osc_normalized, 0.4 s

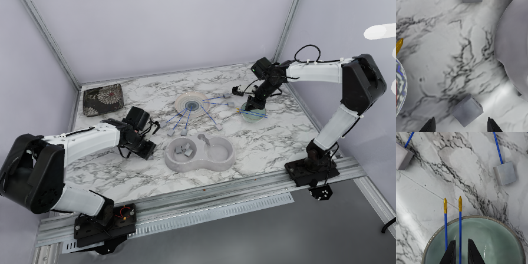R 306 -243 86, 22 30 -93, 84 -54 3, 12. L 222 227 55, 28 -20 -94, -71 -70 -6, 49. Camera -263 151 768, 58 -16 -80, -27 -96 0

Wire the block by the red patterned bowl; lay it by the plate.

[0.000, 0.000, 0.000, 0.000, 0.000, 0.000, 0.75, 0.015, 0.001, 0.001, 0.081, -0.011, -0.413, -0.06]
